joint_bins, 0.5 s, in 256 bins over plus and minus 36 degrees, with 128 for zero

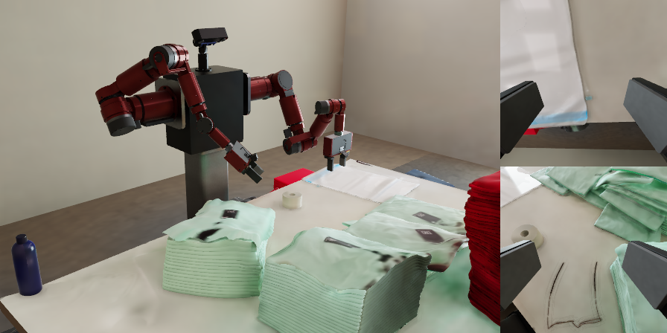R joints 34 116 102 96 -25 -25 14, 380 -38 207, 57 46 -68, 67 -74 6, 78. L joints -115 -89 105 -115 -11 139 -22, 376 444 127, -1 1 -100, 2 -100 -1, 78. Camera 1621 -1190 858, -70 63 -34, 67 75 0

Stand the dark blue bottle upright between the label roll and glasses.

176 112 120 162 152 138 135 255 128 128 128 128 128 128 128 253
